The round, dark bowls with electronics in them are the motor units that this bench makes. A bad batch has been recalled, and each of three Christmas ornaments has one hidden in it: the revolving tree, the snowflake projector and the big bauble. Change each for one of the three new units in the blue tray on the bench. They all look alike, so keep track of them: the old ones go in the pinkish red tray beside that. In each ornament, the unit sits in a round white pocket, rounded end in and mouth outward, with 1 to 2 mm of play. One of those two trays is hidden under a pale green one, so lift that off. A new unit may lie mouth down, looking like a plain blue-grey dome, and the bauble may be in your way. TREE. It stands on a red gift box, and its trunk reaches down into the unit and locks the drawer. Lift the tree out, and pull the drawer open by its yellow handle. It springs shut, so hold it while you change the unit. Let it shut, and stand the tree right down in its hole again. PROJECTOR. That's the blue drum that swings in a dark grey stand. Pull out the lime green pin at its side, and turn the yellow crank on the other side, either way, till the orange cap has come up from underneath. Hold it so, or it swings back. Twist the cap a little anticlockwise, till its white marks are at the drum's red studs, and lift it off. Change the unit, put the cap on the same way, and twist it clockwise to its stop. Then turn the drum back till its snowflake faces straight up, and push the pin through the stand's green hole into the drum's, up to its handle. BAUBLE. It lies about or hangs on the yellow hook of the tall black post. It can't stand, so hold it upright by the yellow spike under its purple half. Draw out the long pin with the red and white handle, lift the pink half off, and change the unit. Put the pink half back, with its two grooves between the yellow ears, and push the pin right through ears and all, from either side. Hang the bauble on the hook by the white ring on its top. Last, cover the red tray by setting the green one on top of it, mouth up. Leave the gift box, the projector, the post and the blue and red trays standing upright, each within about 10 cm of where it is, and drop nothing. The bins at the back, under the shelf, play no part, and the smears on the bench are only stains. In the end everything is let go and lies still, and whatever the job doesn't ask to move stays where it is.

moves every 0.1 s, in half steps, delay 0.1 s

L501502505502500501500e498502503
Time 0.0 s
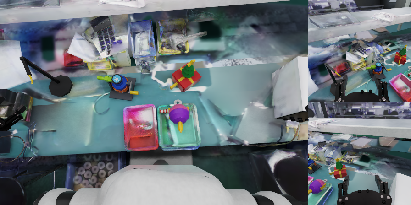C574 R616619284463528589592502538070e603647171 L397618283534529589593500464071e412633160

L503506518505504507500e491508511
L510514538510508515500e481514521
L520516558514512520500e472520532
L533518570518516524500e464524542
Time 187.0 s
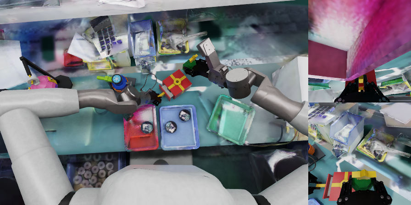C574 R538675343453565560579500562050e628611252 L505708315542585531440501580012e409611276

R500494500 L493512496497500505490
R500496500 L493512496497500505490
R500496500 L493512496497500505490
R500496500 L493512496497500505490
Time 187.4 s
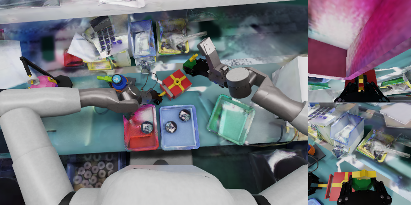C574 R538674343453565560579501562050e628611252 L506708316543585531440501580012e410611277

R500496500 L493512496497502505490
R500496500 L493512496497502505490
R500496500 L493512496497500505490
R500496500 L493512496497500505490
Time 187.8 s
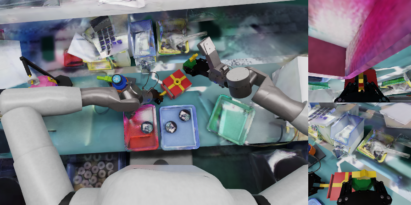C574 R538674343453565560579501562050e628610252 L507708317543585531440501580012e411611278

R502496501 L493512496497500505490
R502496501 L493512496497500505490
L490512494497500505490
L488512493497500505490
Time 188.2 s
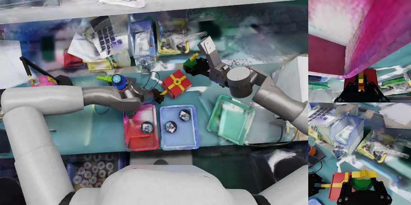C574 R538673343453565560579500562050e628610252 L508708318543585531440501580012e412611278

L488512493497500505490
L488512493497500505490
L486512492497500505490
L486512492497500505490
L486512492497500505490
L486512492497500505490
L497508498497500505490
L505504503497500505490
L505502503
L519486516503502499490
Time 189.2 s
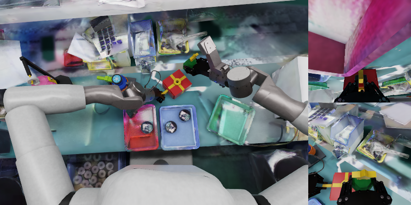C574 R538673343453565560579500562050e628610252 L509708318542586530440501580012e413611279

L537470531508502493490
L500500500500500500490
hold
L493508496
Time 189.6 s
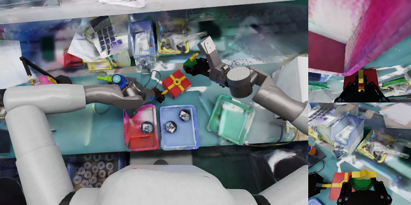C574 R538673343453565560579500562050e628610252 L509708318541586530440501580012e414611279

L491506495
L493506496
L493506496
L493506496
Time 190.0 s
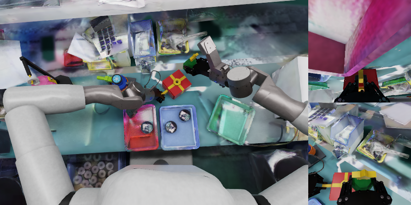C574 R538673343453565560579500562050e628610252 L509708318542586530440501580012e413611279

L497498498
L500492500501500498490
L502488501
L507484504502500497490
L511482509
L513482510505500496490
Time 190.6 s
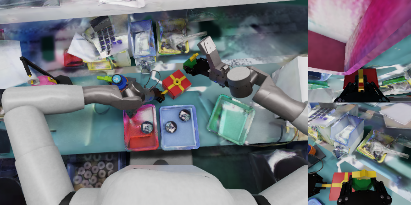C574 R538673343453565560579500562050e628610252 L509707318542585531440501580012e413611279

L518480513505500496490
L522476518506500494490
L522476518506500494490
L526478522506502494490
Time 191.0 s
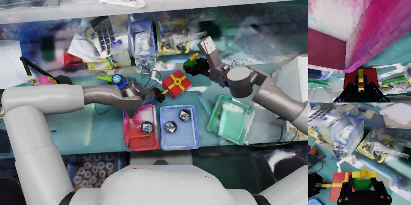C574 R538673343453565560579500562050e628610252 L510706318543585531440502580012e413611279

L532480525505502496490
L500500500500500500490
L500500500
L491500492
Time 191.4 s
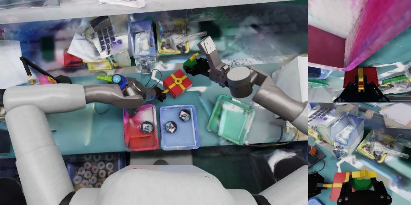C574 R538673343453565560579500562050e628610252 L511706319543585531440502580012e414611279

L492500493
L494502494
L495502497
L495502497
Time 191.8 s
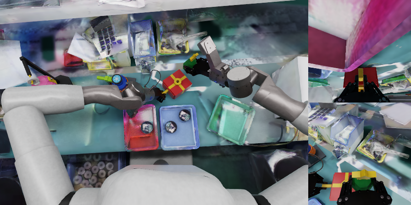C574 R538673343453565560579500562050e628610252 L510706319544584531440502580012e413611279

L494508494496502507490
L492516493492502509490
R512500500 L493514496493500508514
R524500498 L497508498498500503511
R531500499 L497506498499500502508
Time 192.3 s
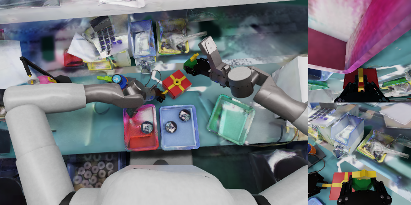C574 R540673343453565559579501562050e629610251 L509707318541586529440502580017e414611279

R532502497 L498504496
R532502497 L498504496
R521502500 L498504496
R521502500 L498494499499500502531
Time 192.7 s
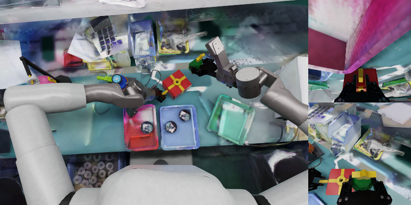C574 R545673342453565559579501562050e631610247 L509707318541587529440502580021e414611279

R526500499 L502480501499498502531
R534502501 L506470506502498501520
R534502501 L508466507
R534502501 L507468504500498500500
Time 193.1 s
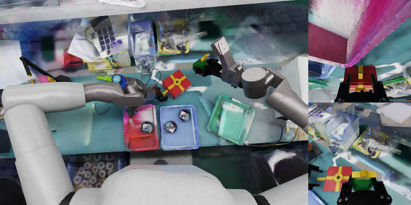C574 R550673342452565559578501562050e632609244 L509704318540587529439502579051e414609280

R522500501 L504476505
R518500501 L511484509502496501500
R519502499 L517486515502492501500
R523502500 L525484517500492500500
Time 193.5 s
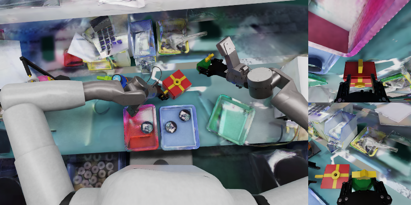C574 R554673342453565559579501562050e633609241 L510701319539587529437502577052e415608280

R523502500 L524484519500490500500
R523500500 L524484519502490501500
R523502500 L524486519500492500500
R522502501 L523486516500492500500
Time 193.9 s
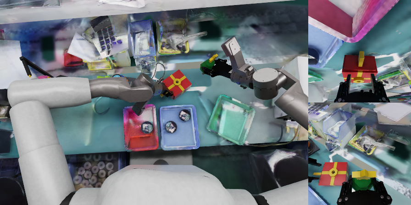C574 R558673341453565559579501562050e634609238 L515698323536588532431501572052e420608282

R518502501 L517488515500492500500
R511500502 L518492513500492500500
R506500501 L517494515502492501500
L519496511500492500500
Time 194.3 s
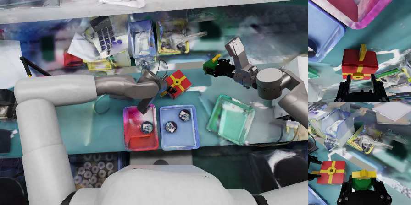C574 R561673341453565560579501562050e634608237 L519696326533588534427501568052e424608284

L517496510500492500500
L515496511500492500500
L513496510
L513496510500494500500
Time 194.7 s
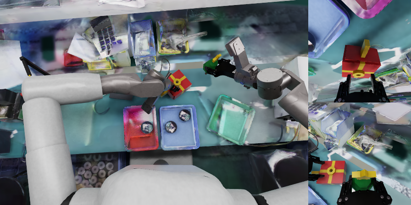C574 R561673341453565560579501562050e634608236 L522695328531588536423501564052e428608285

L511498509500494500500
L511498504500496500500
L508498507
L509496505500496500500
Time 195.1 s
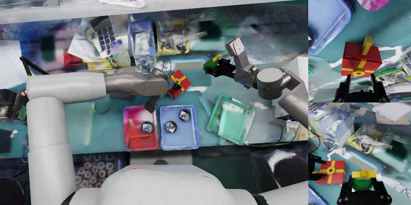C574 R561673342453565560579501562050e634608236 L523695329529588537421501561052e430608286

L507498504
L507498504500496500500
L507500504500494500500
L507500504500494500500
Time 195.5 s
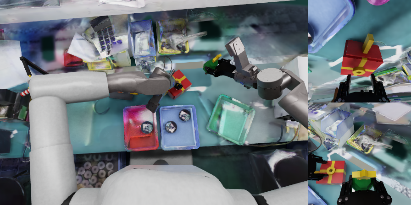C574 R561673342453565560579501562050e634608236 L524695330528588538419501559052e432609286

L507500504500494500500
L507498504500494500500
L509500505500494500500
L509500505500494500500
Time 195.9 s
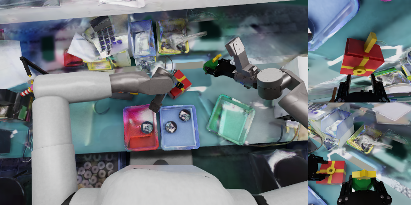C574 R561673342453565560579501562050e634608236 L525695331526588539417500555052e434609287

L507500504500494500500
L507498504500494500500
L507500504500494500500
L505500503
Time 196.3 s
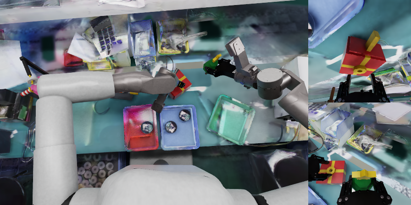C574 R561673342453565560579501562050e634608236 L527695332524588540414500551052e436610287

hold
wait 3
L503502499
L503506499
L503508499
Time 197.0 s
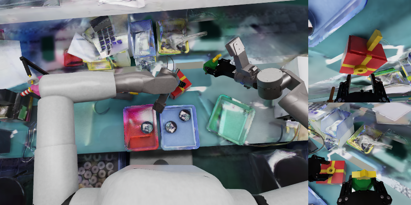C574 R561673342453565560579501562050e634608236 L527695332524588540414500550052e437610287

L500508500
L500508500
L500508500
L500508500
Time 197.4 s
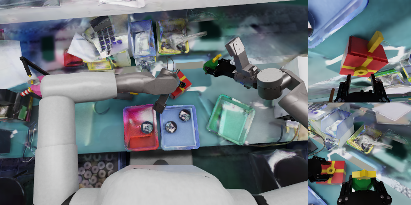C574 R561673342453565560579501562050e634608236 L527697332524588540414500550052e437611287

L500510500
L500510500
L500510500
L500508500
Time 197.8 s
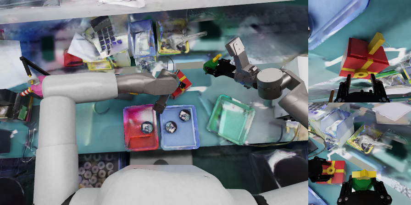C574 R561673342453565560579501562050e634608236 L527698332524588540414500550052e437612287

L498508499
L501508498
L501506498498500499460
L500502500498500499460
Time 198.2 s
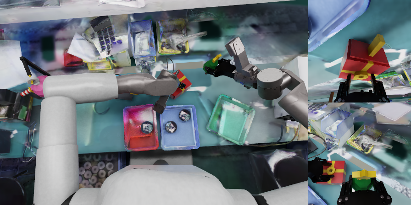C574 R561673342453565560579501562050e634608236 L527700332524588540414500550046e438612287

L500500500500500500461
L501500498500500500462
L501500498500500500462
L501500498500500500462
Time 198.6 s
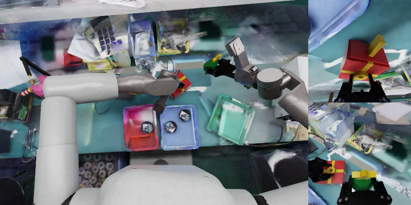C574 R561673342453565560579501562050e634608236 L527700332524589540413500550039e438612287

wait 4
L500500500500500500514
L500500500500500500514
L500500500500500500512
hold
hold
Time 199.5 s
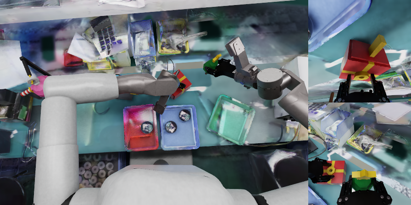C574 R561673342453565560579501562050e634608236 L528700332524589540413501550051e438612287

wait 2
L497482501
L495462501
L498468503
L500486504
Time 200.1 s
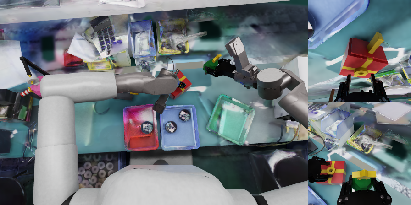C574 R561673342453565560579501562050e634608236 L527696332524589540413501550051e437611287

hold
hold
L500502500500516500500
L500504500500532500500
L495506504501534498500
